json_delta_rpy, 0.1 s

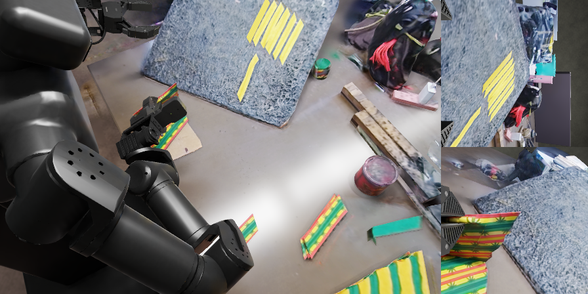R 222 142 126, 34 80 -49, 31 -59 -75, 9. L 351 383 216, 95 -16 -27, -17 -99 -1, 108. Camera 135 -485 885, 22 46 -86, 89 -45 -1

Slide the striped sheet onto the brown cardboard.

{"right": {"position": {"x": 0.3, "y": -11.4, "z": -6.5}, "rotation": {"roll": 3.3, "pitch": 0.6, "yaw": -1.1}, "grip": 0.00}}
